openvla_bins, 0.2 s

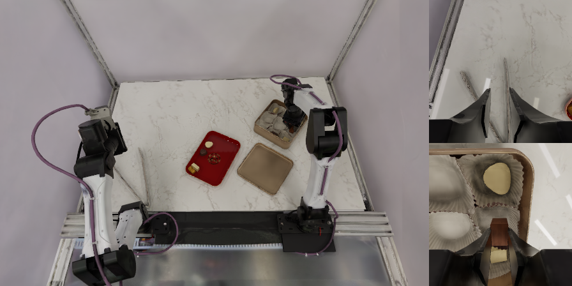R 354 -71 1066, 41 31 86, 76 41 -51, 20. L -340 -4 842, -18 -38 91, 97 -24 9, 23. Camera 945, -4 -50 -86

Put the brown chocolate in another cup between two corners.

128 128 128 128 128 128 25 128 128 128 128 128 128 69
